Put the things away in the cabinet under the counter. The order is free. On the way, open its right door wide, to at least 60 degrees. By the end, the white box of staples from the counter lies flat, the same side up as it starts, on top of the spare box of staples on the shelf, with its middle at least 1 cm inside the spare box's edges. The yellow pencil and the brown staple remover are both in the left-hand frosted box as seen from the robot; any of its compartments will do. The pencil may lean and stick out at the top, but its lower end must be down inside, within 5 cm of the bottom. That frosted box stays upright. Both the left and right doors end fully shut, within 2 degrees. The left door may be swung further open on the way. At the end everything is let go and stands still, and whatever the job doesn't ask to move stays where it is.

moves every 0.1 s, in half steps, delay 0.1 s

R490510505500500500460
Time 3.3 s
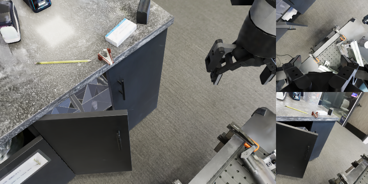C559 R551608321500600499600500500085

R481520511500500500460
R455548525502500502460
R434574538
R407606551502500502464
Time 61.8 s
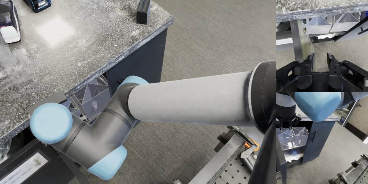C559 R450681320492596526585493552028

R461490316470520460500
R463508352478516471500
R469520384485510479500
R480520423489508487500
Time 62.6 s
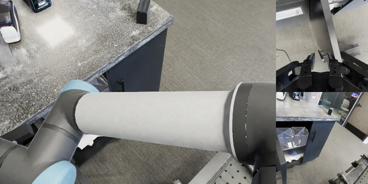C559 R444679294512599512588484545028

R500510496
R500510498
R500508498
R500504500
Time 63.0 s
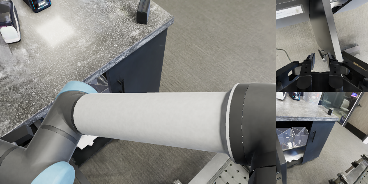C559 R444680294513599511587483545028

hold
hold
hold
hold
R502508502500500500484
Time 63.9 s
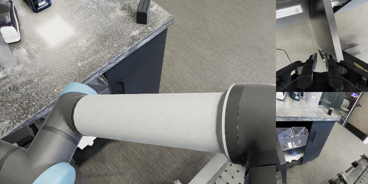C559 R444683294513599511588483545012

R523580521
R527564522
R527546522
R529528520502498500500
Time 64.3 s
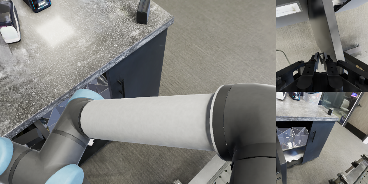C559 R447691297513599511588484545012

R527516520
R531508524
R536502528502496502500
R547498543502494504500
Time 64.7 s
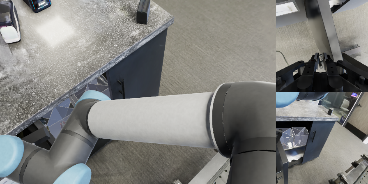C559 R450694299513598512587483546012

R557496555504492506500
R570494574506490508500
R581494591509488510500
R590496607515486513500
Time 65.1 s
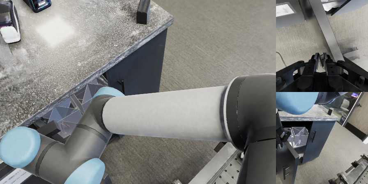C559 R456694305510599513586484548012

R593498619521486515500
R595502625531484518500
R594504631539484522500
R590510633548484527500
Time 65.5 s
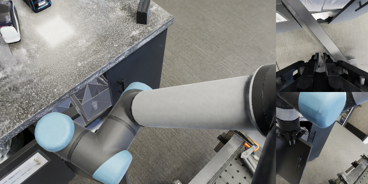C559 R466694318503598522584486552012

R586516637552484531500
R576520640554484535500
R568526640552484537500
R554528635546486535500
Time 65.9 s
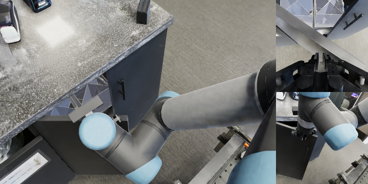C559 R475696335488591540582486555012

R543526628542486534500
R531524612532488528500
R520520599525490525500
R509516588517490519500
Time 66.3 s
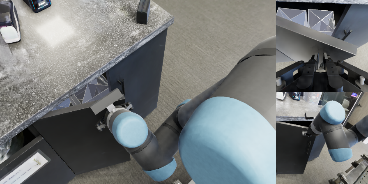C559 R480700351473579554581488558012

R500514578511490517500
R492510575507492514500
R486508571505492512500
R482506569501492510500
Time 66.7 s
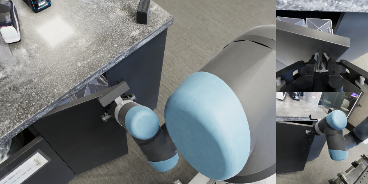C559 R480701361464574557579491561012

R478504569499492510500
R474502568499492510500
R470500568496492508500
R470500562496492506500
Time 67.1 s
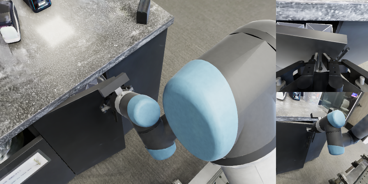C559 R477702369459572556577495563012

R471500556496492506500
R476500543496494504500
R482500535496496504500
R489502523
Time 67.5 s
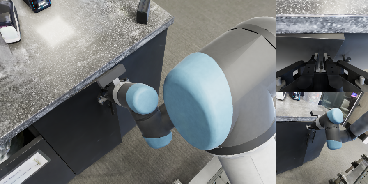C559 R473702375456572553575498566012

R493502514
R496502508
R500502504
hold
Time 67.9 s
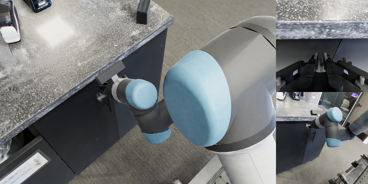C559 R472702377455572553575499566012

hold
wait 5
R506496492500500500540
R513492485500500500540
R530480466500500500540
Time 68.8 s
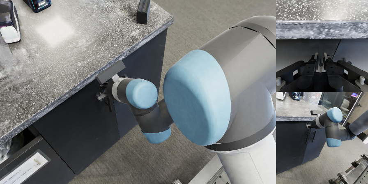C559 R473702377455572552575499566012

R545466449502500500540
R564440428502500500540
R579418413502500500540
R583400409502500500537
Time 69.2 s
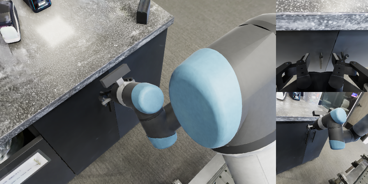C559 R479698370455573552575499566052

R583390409502500502533
R570400424502500502528
R557414439502500502516
R538440460
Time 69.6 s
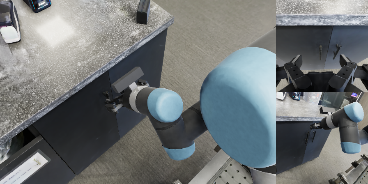C559 R488687360455572552575498566085

R523460475
R511476487
R506486494
R502490496
